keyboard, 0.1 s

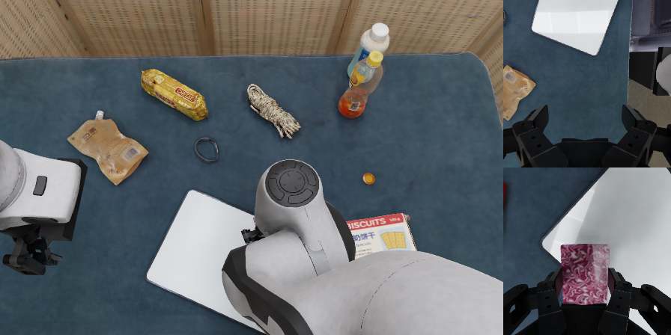R 58 786 153, 0 100 0, -93 0 -36, 52. L -273 559 117, -2 100 -3, -3 -3 -100, 85. Camera 872, 1 93 36, 100 -1 0

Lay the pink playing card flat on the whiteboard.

R> a11 f4 s8 q1 x40
